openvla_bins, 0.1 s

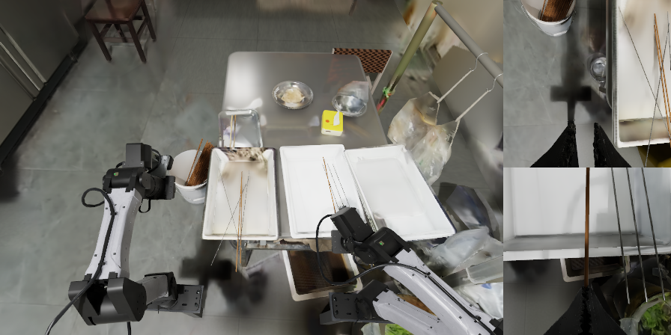R 284 224 837, 3 15 99, 100 -1 -3, 2. L -255 71 834, 16 17 97, 99 -2 -16, 18. Camera 951, 0 -55 -84

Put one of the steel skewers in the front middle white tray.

128 129 130 125 129 128 0 128 128 128 128 128 128 47
